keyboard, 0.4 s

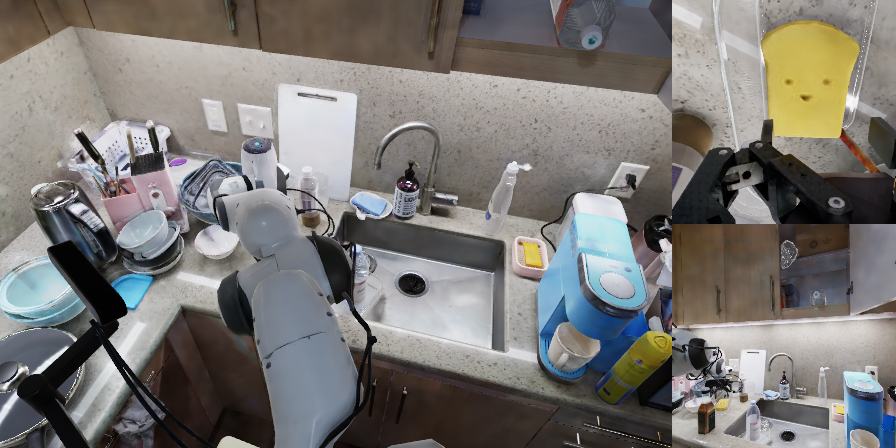R -201 907 919, -5 97 22, -97 1 -24, 74. Camera 977, 0 70 71, 100 0 0

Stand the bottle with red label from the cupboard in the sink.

> d13 r92 s9 i1 e2 j2
